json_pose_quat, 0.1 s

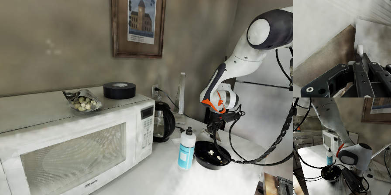R 382 -417 22, -1 3 -100, 32 95 3, 8. Camera 253 466 502, 58 -76 -30, -78 -62 4
{"arm": {"position": [0.382, -0.417, 0.022], "rotation": [0.008, -0.163, -0.986, -0.016], "gripper": 0.008}}

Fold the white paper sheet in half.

{"arm": {"position": [0.390, -0.431, 0.064], "rotation": [0.000, -0.168, -0.970, -0.175], "gripper": 0.000}}
